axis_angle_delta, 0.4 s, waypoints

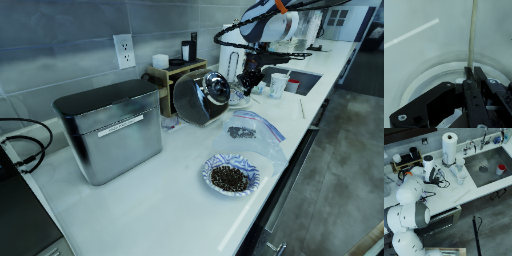R 653 7 94, 3 1 -100, 4 100 1, 8. Camera 81 566 402, 75 -38 -54, -44 -90 1

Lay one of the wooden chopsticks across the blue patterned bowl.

position: 7.0 2.1 0.4; rotation: -0.01 0.15 -0.99 12.1; gripper: 0.0
